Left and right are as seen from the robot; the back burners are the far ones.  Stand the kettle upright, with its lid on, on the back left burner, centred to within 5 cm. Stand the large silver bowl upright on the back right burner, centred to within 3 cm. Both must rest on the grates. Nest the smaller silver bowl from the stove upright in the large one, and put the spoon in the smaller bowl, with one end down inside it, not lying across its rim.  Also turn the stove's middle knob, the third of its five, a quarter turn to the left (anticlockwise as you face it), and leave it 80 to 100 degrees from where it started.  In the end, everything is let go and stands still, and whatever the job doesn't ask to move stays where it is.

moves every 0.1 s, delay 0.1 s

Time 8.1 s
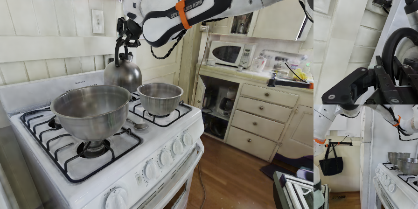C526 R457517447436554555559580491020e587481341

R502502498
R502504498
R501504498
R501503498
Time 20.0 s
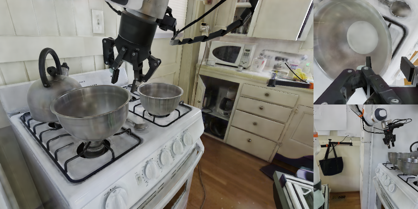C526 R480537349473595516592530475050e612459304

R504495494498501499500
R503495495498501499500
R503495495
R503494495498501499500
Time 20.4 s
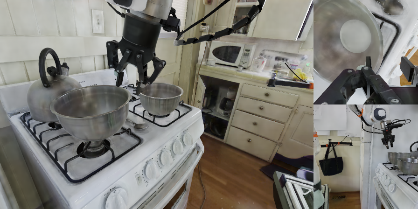C526 R483538347476596514592527473050e613458303

R500493496
R498492498
R495492499
R494492500
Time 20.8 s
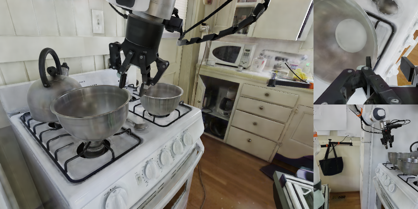C526 R485539346477596514593526473050e614458302

R494492500
R494492500
R494492500
R494493501
R495495501
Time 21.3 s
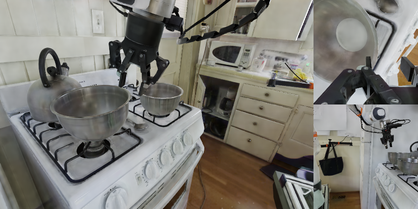C526 R485537346477596513592526472050e614458302

R496498501
R497501501
R497502501
R498503501
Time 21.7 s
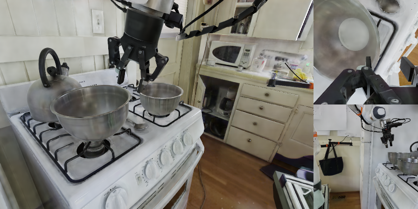C526 R484536346476596513592527472050e614458302

R498503501
R498502501
R498501501
hold
hold
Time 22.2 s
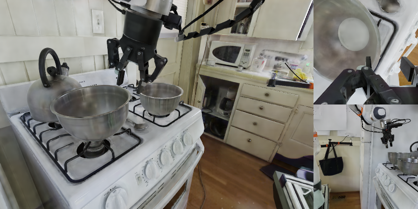C526 R484537346476596513592526472050e614458303

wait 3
R498511503
R495522506
R491535509500501501500
R487544513
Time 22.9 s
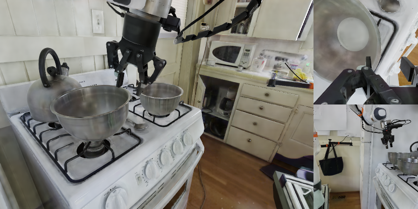C526 R483540346478597512593525472050e611459304

R487543514
R489538513502501502500
R491531510502501502500
R493525508503501503500
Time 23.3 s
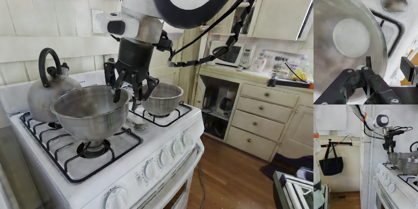C526 R480551348478597510592524470050e606460307

R496516507503500503500
R498509506503500503500
R500503505503500502460
R501501505503500502460
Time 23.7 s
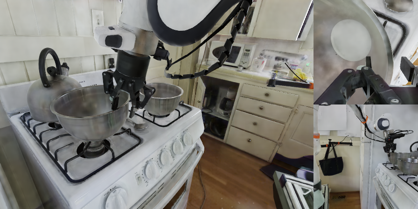C526 R478556349478597510592524470048e604461309

R501501504503500502460
R501501504503500502463
R501501503503500502473
R502501502502500502483
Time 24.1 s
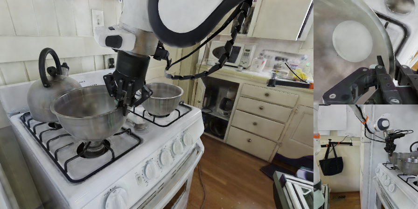C526 R478556350477597511592525470012e604461309

R502499501502500501492
R502498501501500501492
R503498500501501500492
R502498500
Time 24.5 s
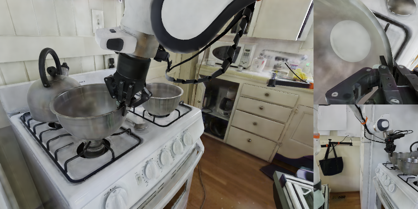C526 R478557350476596513592527471008e604461309

R502498500
R501498500
R500498500
R500488500
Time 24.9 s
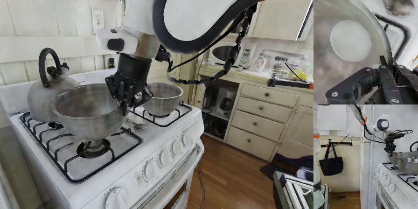C526 R479557350476596513592527470008e605461309

R500477500
R500461499
R500448499
R498448498
R497453497
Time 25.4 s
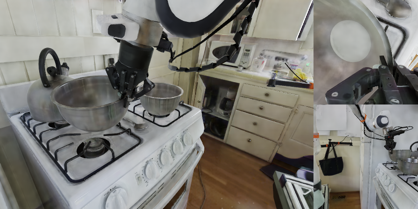C526 R479548351475596515591528470008e607460307

R496470496497499499492
R496484496497498499492
R495493495496498499492
R495496495496498499492
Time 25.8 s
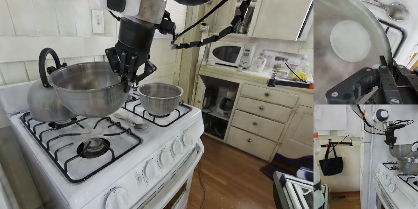C526 R480540351475596516591529470008e610459305

R495496495496498499492
R494496495496498499492
R494496497497498500492
R494497499
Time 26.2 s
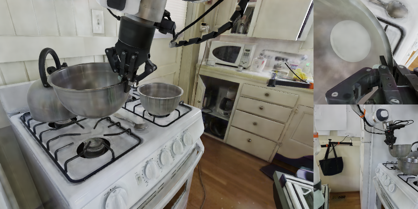C526 R480539350476596514591528470008e610459306

R495500500
R496502500
R498503500
R499502500
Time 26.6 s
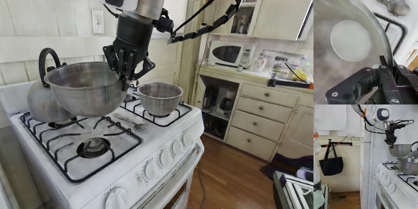C526 R479538350475596513592527470008e609460306

hold
hold
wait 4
R501496514500502500492
R501492528500505501492
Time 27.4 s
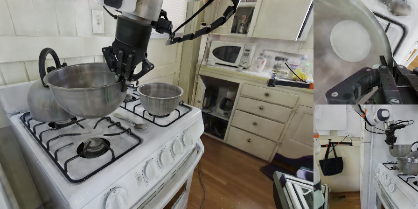C526 R478539351476596512592527470008e608460307

R500489541500507502492
R499489548500508502492
R498490550500508501492
R497495536499506500492
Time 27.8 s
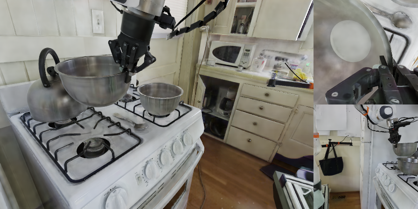C526 R479535361474595515589530465008e608460308

R495495536499506500492
R495495538500506501492
R495494544500507501492
R496495536500506501492
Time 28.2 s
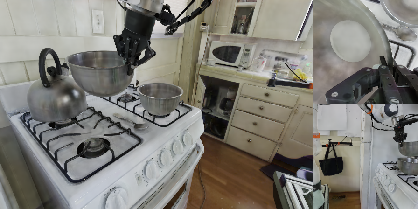C526 R479533373474595516586531459008e605461312

R496497538500506500492
R495499540499507501492
R495499546499508501492
R495501538499507501492
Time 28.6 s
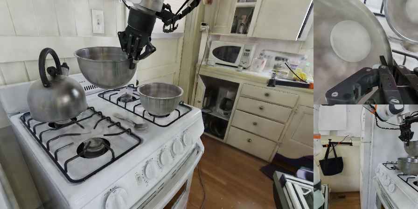C526 R479531384473595518583532454008e603463316

R495503539499507501492
R494505540499508501492
R494506544499509501492
R495505536499507501492
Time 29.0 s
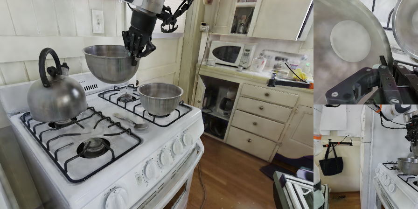C526 R480531396473594519579533449008e600465320

R494508538499508501492
R494510539499508501492
R494512544499509501492
R494510535499508501492
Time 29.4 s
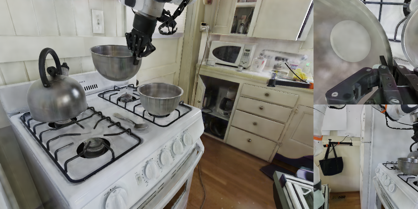C526 R480533408473594521575534444008e596468325

R493512537499508501492
R493513539500509502492
R493515544500509502492
R493513536500508502492
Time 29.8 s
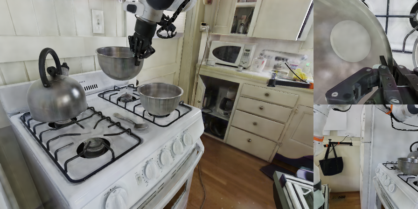C526 R480536419473594522571535439008e593472331

R492515538500508502492
R491517539499508501492
R491517541499509501492
R491524533497507498492
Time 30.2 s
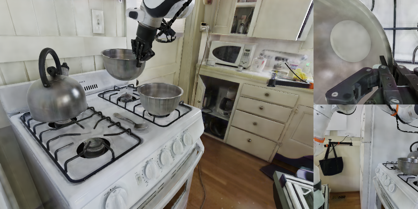C526 R480540430473594523567535434008e589477336

R491528524495505496492
R490529514495504494492
R490522509496503495492
R490518506498503496492
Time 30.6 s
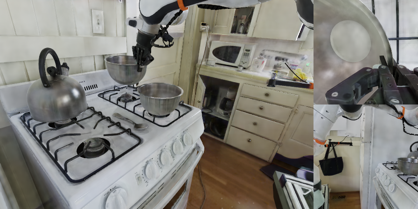C526 R480547436478596519565529430008e585485342

R491515504499502497492
R492513502499502497492
R493512501499502498492
R494512500
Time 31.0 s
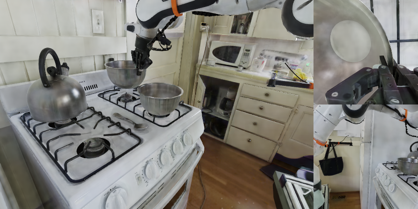C526 R480551438480597517566526429008e582489345

R494512500
R495512499
R495512499
R494509500
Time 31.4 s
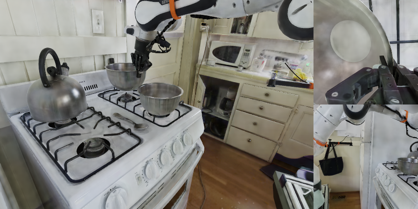C526 R479554438481597516566524429008e581491346

R494507500
R494505500
R494504500
R494503500502502500522
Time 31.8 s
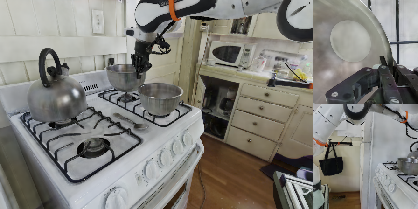C526 R480555438481597515566524429008e581491346

R494503500502502500522
R495503500502502500521
R497505501501501499511
R499506501
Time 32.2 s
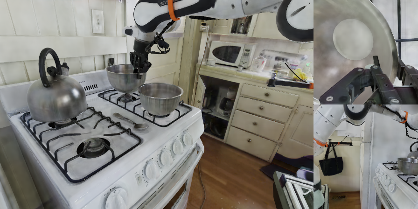C526 R478554437481597517565525428029e581491346

R501506502
R501505502
R501502501
hold
